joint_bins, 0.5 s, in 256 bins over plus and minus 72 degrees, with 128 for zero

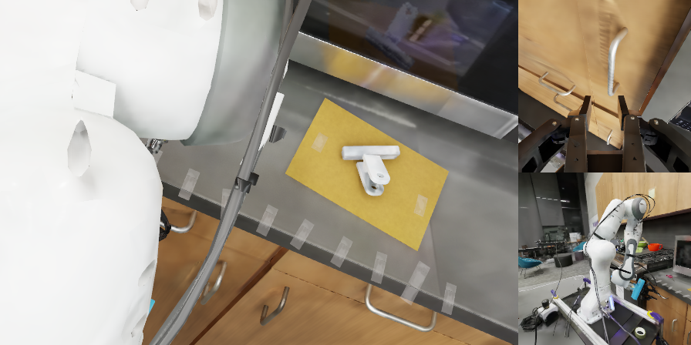R joints -14 33 7 -161 -135 103 85, 329 -198 70, 51 -74 -44, 44 -21 87, 35. Camera 3 2 1008, 39 -33 -86, -13 -95 30

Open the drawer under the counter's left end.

129 128 127 128 128 128 128 103
